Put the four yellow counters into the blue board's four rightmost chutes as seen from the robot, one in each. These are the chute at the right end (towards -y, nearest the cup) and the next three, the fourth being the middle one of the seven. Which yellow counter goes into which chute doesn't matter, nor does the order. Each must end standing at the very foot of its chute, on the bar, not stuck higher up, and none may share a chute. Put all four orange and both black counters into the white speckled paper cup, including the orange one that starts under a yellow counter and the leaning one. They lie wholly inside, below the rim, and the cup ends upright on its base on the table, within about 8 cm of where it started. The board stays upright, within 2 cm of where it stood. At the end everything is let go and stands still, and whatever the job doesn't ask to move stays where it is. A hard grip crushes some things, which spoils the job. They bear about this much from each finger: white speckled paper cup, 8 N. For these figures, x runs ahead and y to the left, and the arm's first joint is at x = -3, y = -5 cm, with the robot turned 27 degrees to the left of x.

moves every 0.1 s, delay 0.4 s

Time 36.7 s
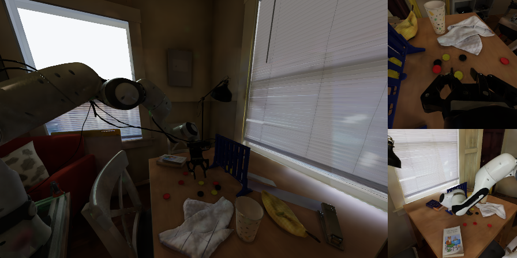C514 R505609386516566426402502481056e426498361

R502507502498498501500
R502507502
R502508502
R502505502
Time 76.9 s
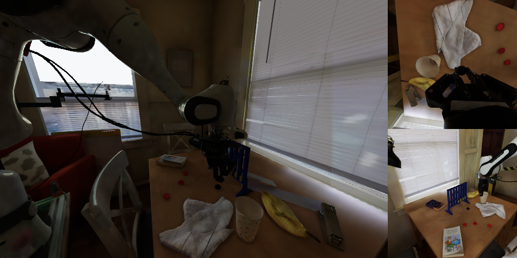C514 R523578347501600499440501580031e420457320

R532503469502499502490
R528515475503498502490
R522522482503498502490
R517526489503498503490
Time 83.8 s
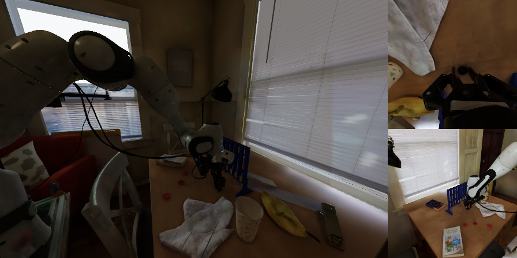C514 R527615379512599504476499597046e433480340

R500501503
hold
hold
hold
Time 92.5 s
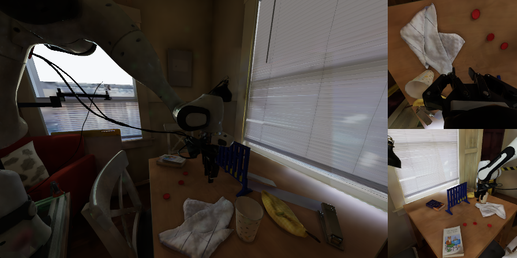C514 R511587360498600502477497597046e418457326

R466510516
R466511517
R463514520
R469511514
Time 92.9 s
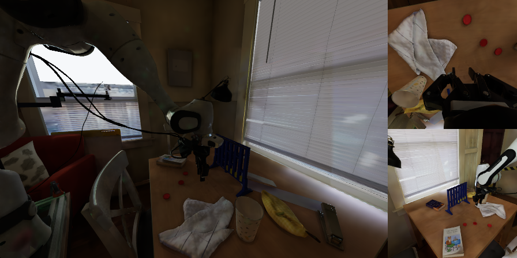C514 R501592369498600502477498597046e416456329

R468514515
R469517516
R466521519
R472518515
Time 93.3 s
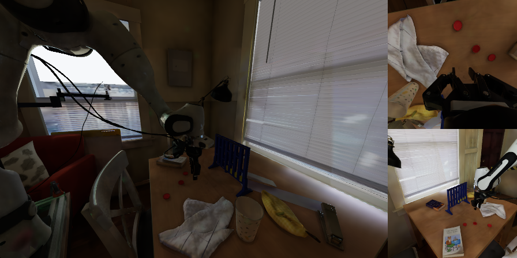C514 R493596377498600502477498597046e414456332

R474522513
R478523511
R480524509
R481523508
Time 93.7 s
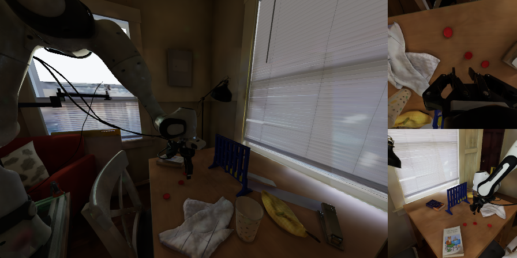C514 R486600382498600502478498597046e413457335

R483519506
R488513502
R492511499
R495510496
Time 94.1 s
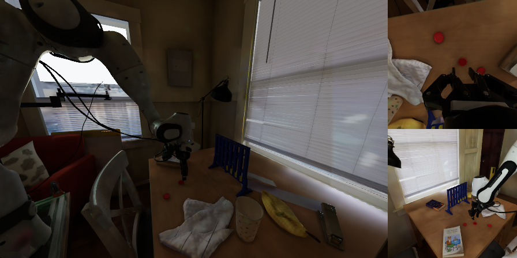C514 R480607388498600502478498597046e414460339

R496510496
R496511496
R496510496
R496511497
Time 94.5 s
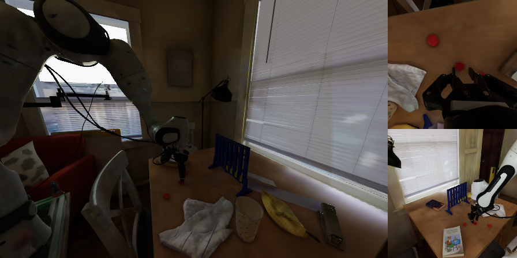C514 R478611390498600502478498597046e415462341

R497511497
R497508498
R497505498
R498503499
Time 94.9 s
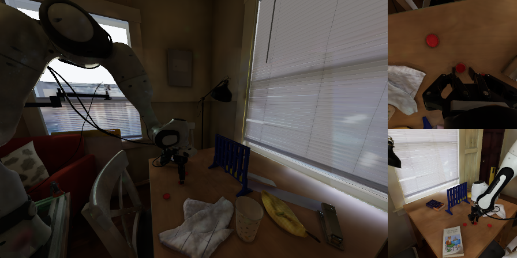C514 R478614389498600501478498597046e416463342

R498501499
R498501499
R498501499
R498501499
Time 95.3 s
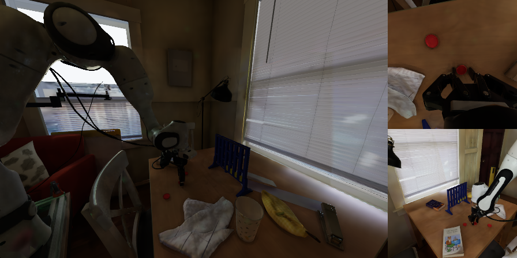C514 R477616389498600501478498597046e417464343

R498501499
R499501498
R500500498
R500500497
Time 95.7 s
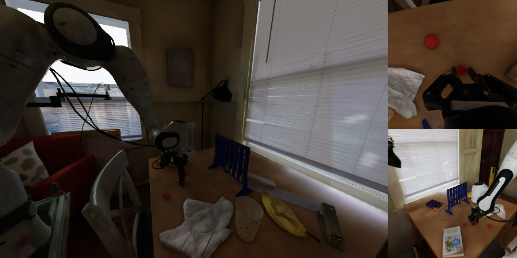C514 R477616389499600501478499598046e417464343

R501500497
R500500497
R500500498
hold
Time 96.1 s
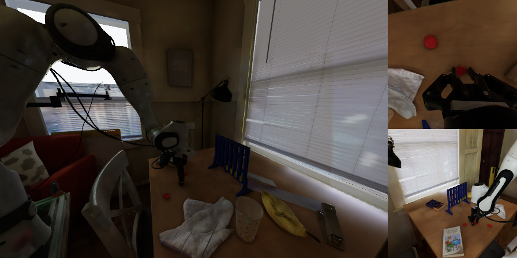C514 R477616389499600500478499598046e416464343

hold
hold
hold
hold
hold
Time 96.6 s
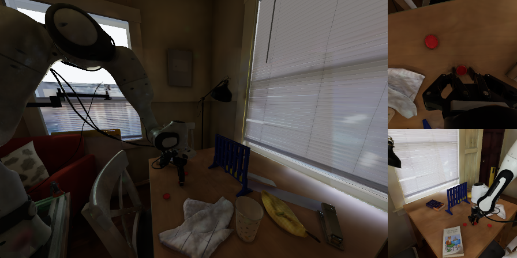C514 R477616389499600500478500598046e416464343

hold
R500499500500500500460
R500499500500500500460
R500499500500500500460
R499499499500500500467
R498494499500499500470
R498492499500499500470
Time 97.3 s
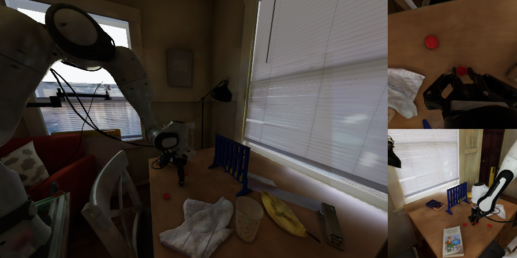C514 R477616389499600500478500598038e416464343

R501481497500500500470
R503470494
R514459482
R523452470
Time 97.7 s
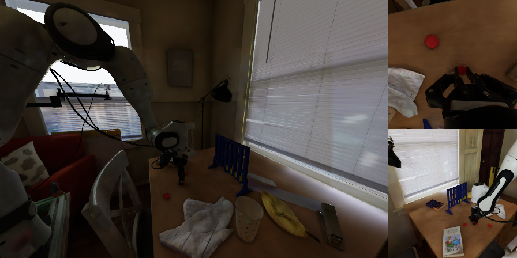C514 R477616389500600500478500598030e416464343

R528454463
R529460461500498503490
R526467464500498503490
R525472467500498503490
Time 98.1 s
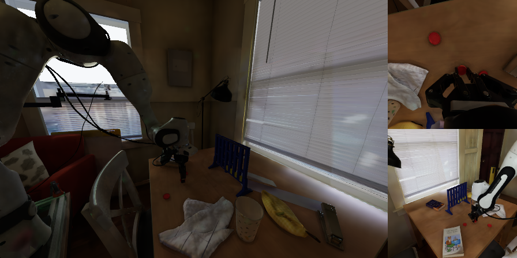C514 R482608387502600501479500598030e414460339

R526474470500498503490
R527475472500498503490
R529475472500498503490
R530475472500498503490
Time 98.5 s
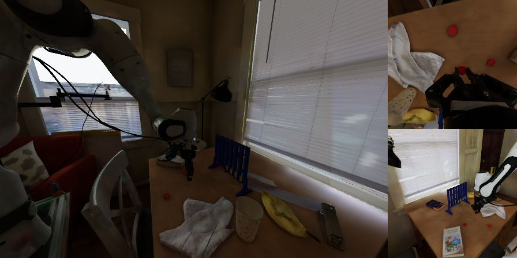C514 R491598375502600501480500598030e413456333

R530476472500498503490
R530476472501498503490
R531477472501498503490
R530478473501498503490
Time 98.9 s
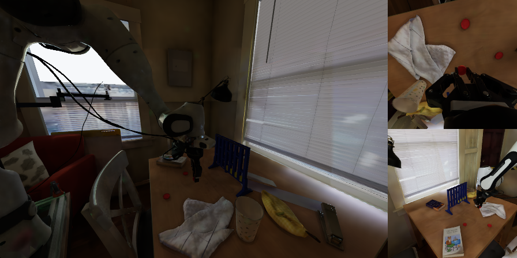C514 R499593367502600500480500598030e414455329

R531479473501498503490
R532481473502499503490
R532483474502499503490
R534486473502499503490
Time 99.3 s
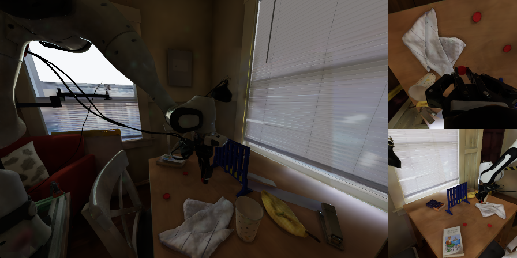C514 R509587357502600499479501598030e415455325

R536488473502498503490
R536490474502498503490
R537493474502498504490
R538495474502498504490
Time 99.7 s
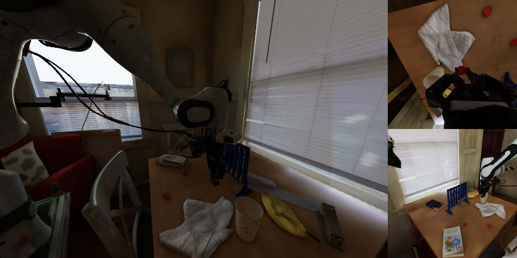C514 R518581347502600499479502598030e417455322

R538497475503499503490
R536508478503499503490
R531516482503498503490
R525521487503498503490
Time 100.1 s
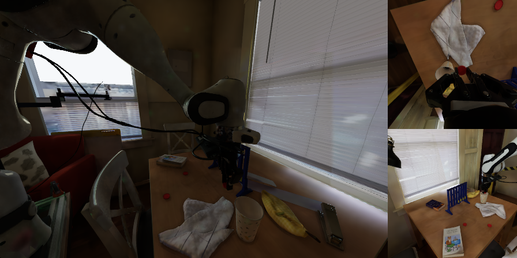C514 R528577336502600498479502598030e422458320

R521521492503498503490
R516515497503498503490
R512513501503498502490
R509511504503499502490
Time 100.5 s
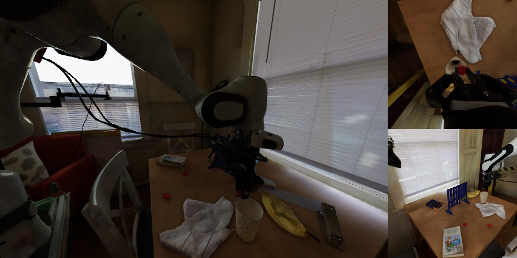C514 R536579328502600498479502598030e427462319

R506510505503499502490
R506510505504499502490
R506510505504499501490
R506511505504499501490
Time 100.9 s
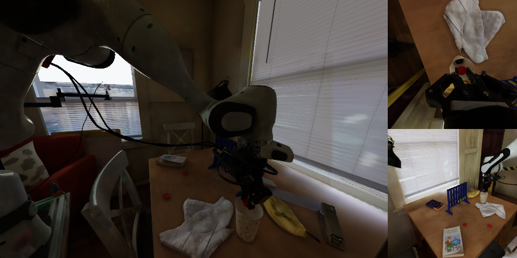C514 R539584325501600497479503598030e431466319

R506511504504499501490
R507508505504499500490
R508505505504499500490
R508503505504498500490
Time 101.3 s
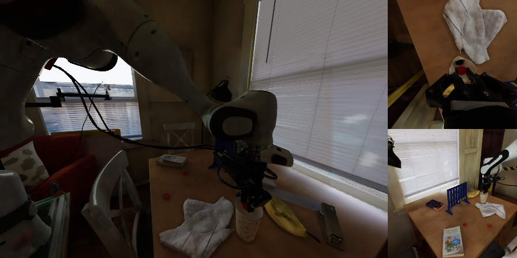C514 R539587326499600497479503598030e432468319

R507501505504498500490
R507501505504499500490
R507501505504499500490
R506502504503499500490
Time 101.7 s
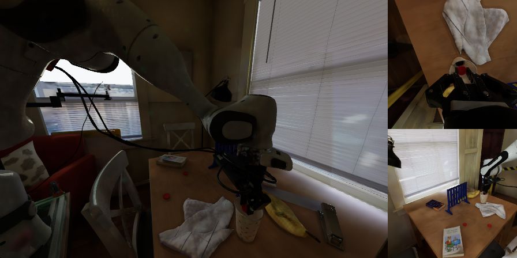C514 R539589325499600497479502598030e433469319

R504502503
R501501502
hold
hold
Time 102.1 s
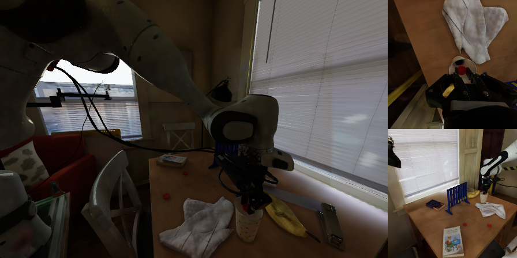C514 R540589326500600499479501598030e433469319

R498499501
R498499500
R498499500
R498499499
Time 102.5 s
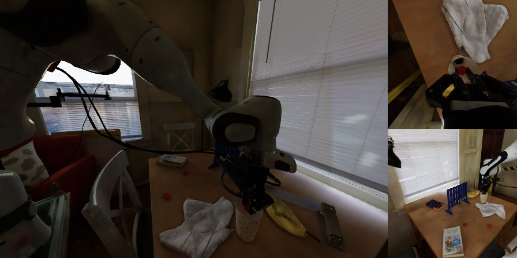C514 R541590327500600501478499598030e434470318

R498499499
R498499499
R498499499
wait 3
R499499499500500500516
R499499500500500500516
R499498500500500500516
R499498500500500500508
R499489500
R499480500
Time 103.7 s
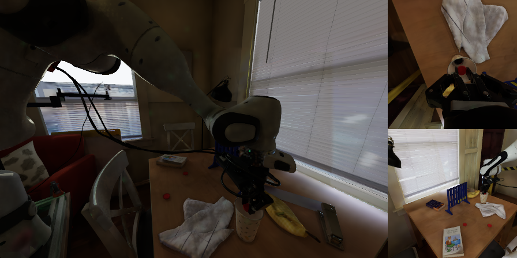C514 R541590327499600501478499598034e434470318

R493465503
R486454506
R473461511
R460474516
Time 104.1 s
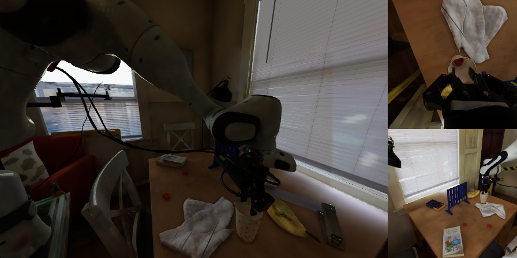C514 R541588327499600501478499598046e433469318

R450488518498499500500
R456497513
R457503512497500499500
R458506512497500498500
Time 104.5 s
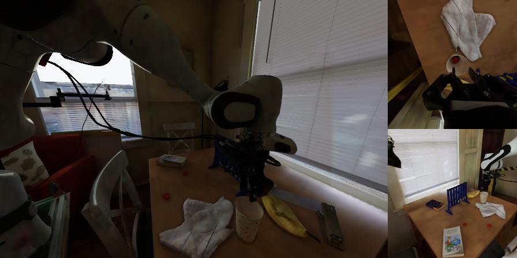C514 R539577329499600503477497597046e429464318

R455508514497500497500
R463506511498500497500
R462507512498500497500
R460508513498500497500
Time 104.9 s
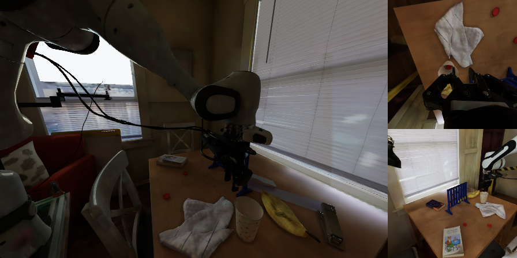C514 R527575335497600503476497597046e421457318

R456510515498500497500
R464508513499500497500
R463509514499499496500
R462510514499499496500
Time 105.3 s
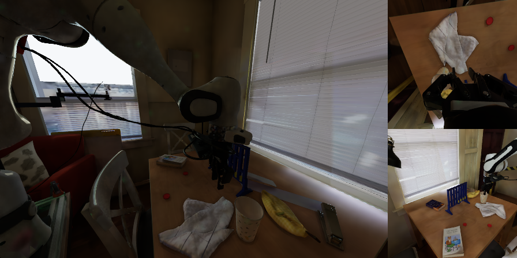C514 R515577340496600502475497597046e415453319

R458513516499499496500
R465510513499500497500
R464511514499500497500
R464512514499500496500
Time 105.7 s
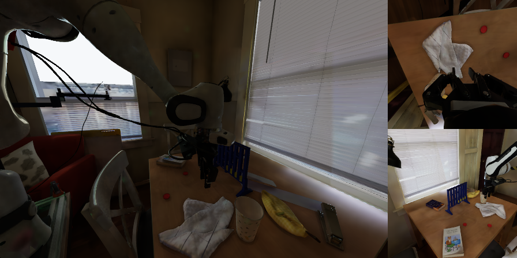C514 R504580345496600501474498596046e410450319

R460515516499499496500
R467512513499499496500
R466514514499499497500
R466515514499500497500
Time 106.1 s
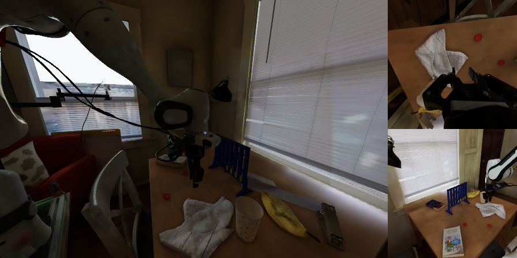C514 R495584349496600501473498596046e406448319

R462518516500500496500
R469514513500500496500
R469517513500499496500
R469519513500499497500
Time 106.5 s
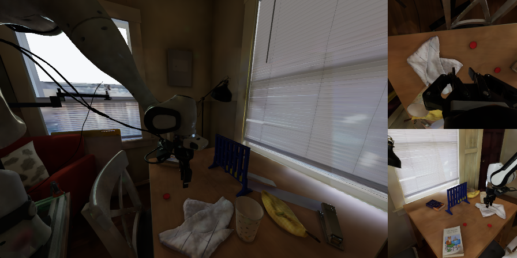C514 R483589354496600500471498596046e403447320

R466523515500499497500
R472520513500500497500
R477526511500500497500
R482530509500500497500
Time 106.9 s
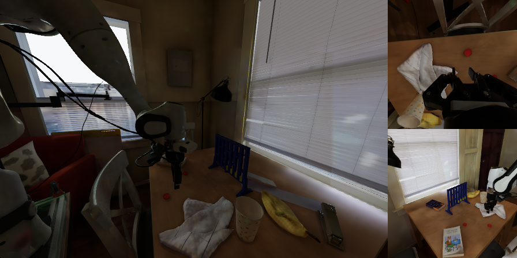C514 R474595359497600500470499596046e402447322

R486533508
R488532508
R490528508
R494520507
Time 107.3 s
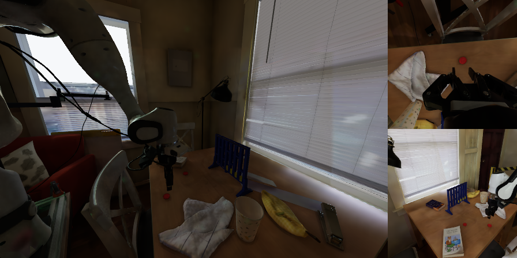C514 R465600362497600500470499595046e403448324

R497516505
R499514504
R500514504
R500514504
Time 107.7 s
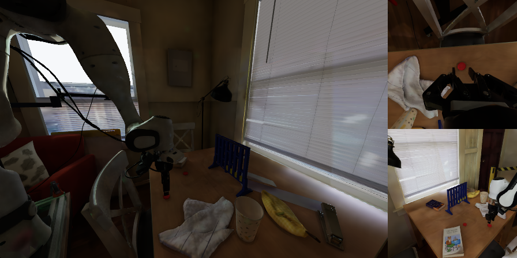C514 R462608363497600500469499595046e406450328

R500514505
R501514505
R501514505
R502511506
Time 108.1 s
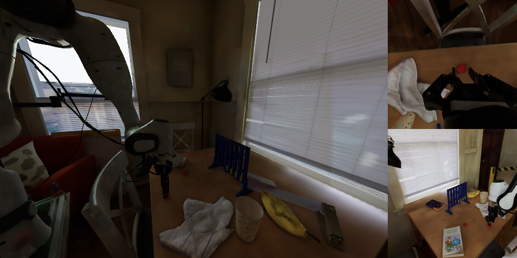C514 R461611363497600500469499595046e408452330

R503509506
R503506506
R503505506
R503504506
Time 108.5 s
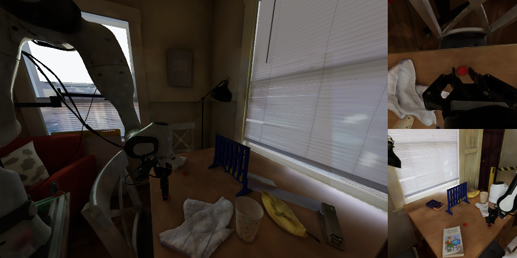C514 R461613363497600500469500595046e410453331

R503504506
R502504505
R501503503
R501502501
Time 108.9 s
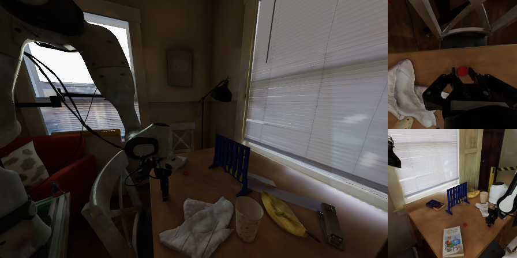C514 R461614363498600500469500595046e411454331

hold
hold
hold
hold
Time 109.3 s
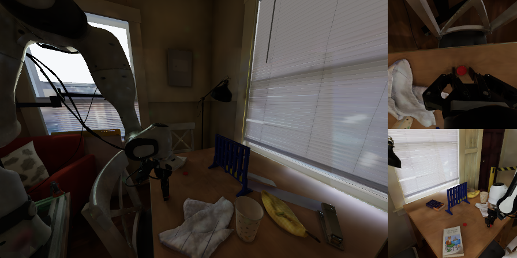C514 R462615364499600501470499595046e411455332

R500499499500500500460
R500499499500500500460
R500499499500500500460
R500499499500500500468
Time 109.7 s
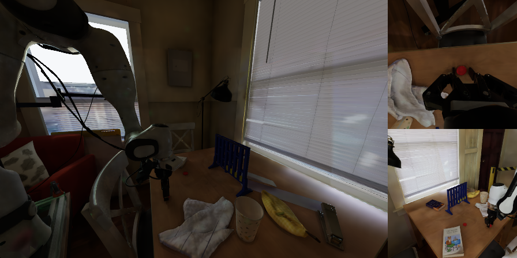C514 R462615364499600501470499595046e411455332

R500496499500500500470
R500494499500500500470
R501482499500500500470
R502470498
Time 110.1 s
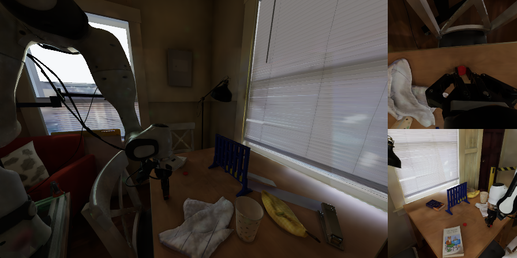C514 R462615364499600501470499595030e411455332

R513454491
R523443483
R537441475
R545443470
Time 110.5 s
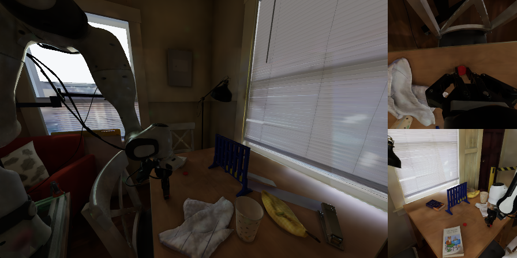C514 R462614365500600501470499595030e410454331

R545455470
R541465472499498502490
R537474476499497502490
R536479478499497502490
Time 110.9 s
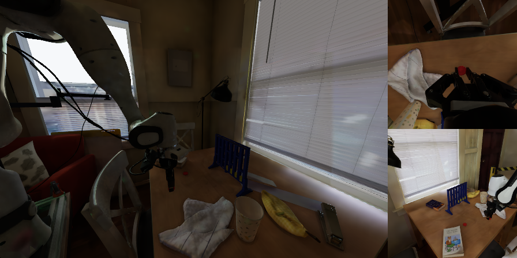C514 R471601362501600501471499596030e405449325

R537480479499497503490
R538482479499497503490
R540484479499498503490
R541486479500498503490
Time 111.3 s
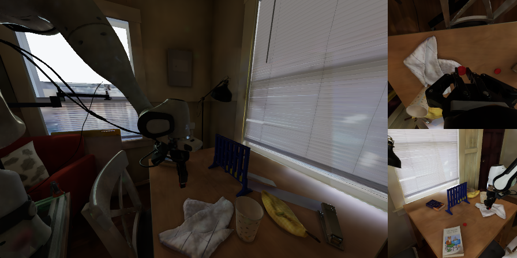C514 R484590354502600501472499596030e403447320

R542488480500498503490
R542490480500498503490
R543491481501498503490
R543491482501498503490
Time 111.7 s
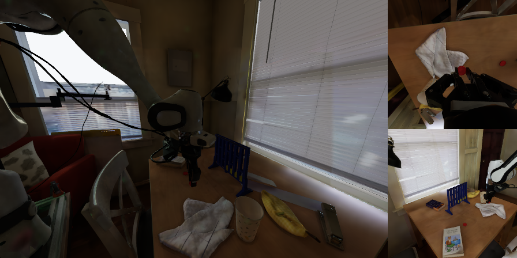C514 R496583348502600500471500596030e405447318

R544493483501498503490
R545494483502498503490
R545495484502498503490
R545498484502498503490
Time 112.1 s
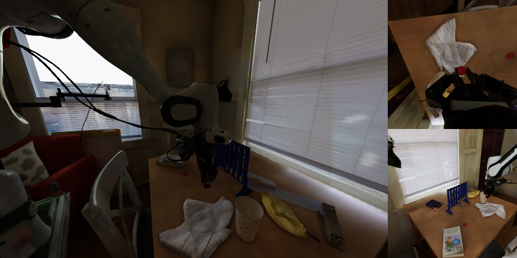C514 R508579341502600499471501596030e410450318

R546501483502498503490
R546503484502498504490
R542513486502498504490
R536521490502498503490
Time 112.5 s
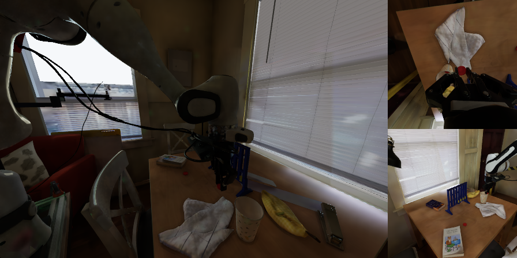C514 R523575334502600499471502596030e417454318

R529526494502498503490
R523525496503498503490
R517518499503498503490
R512515501503498502490
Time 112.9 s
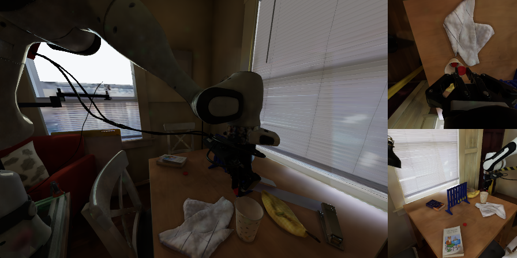C514 R533576328502600498471502596030e424459317

R507512503503498502490
R503511505503498502490
R502511505503498502490
R502511505503498501490
